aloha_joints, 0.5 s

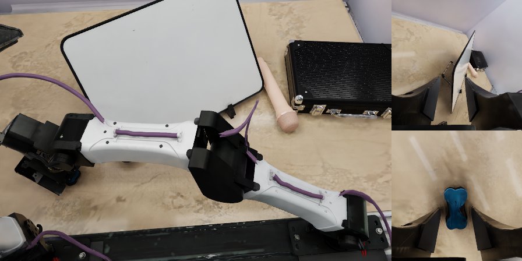R joints 74 153 140 -43 7 9, 185 278 18, 25 50 -83, 89 -46 0, 55. L joints 28 75 56 1 70 -27, 351 306 277, 73 -67 -12, -42 -58 70, 44. Camera -123 5 706, 50 -5 -87, -8 -100 1
[0.495, 1.314, 0.973, 0.022, 1.215, -0.468, 0.51, 1.292, 2.668, 2.435, -0.745, 0.120, 0.157, 0.62]

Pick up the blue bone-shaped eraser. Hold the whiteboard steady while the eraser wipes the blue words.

[0.495, 1.314, 0.973, 0.022, 1.215, -0.468, 0.52, 1.296, 2.465, 2.346, -0.847, 0.126, 0.160, 0.63]
